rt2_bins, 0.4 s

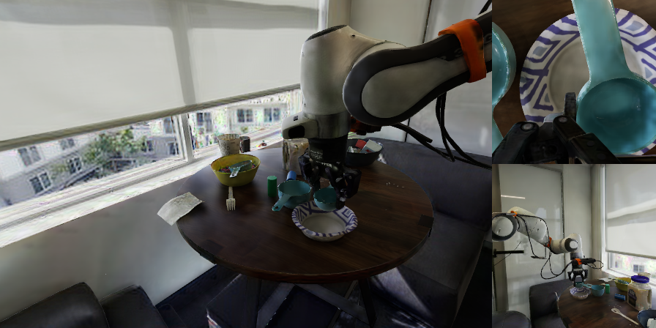R 542 146 85, 1 -15 -99, -99 12 -3, 61. Camera 296 615 389, 69 -62 -38, -69 -72 -7

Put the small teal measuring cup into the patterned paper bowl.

0 128 128 128 128 128 128 194
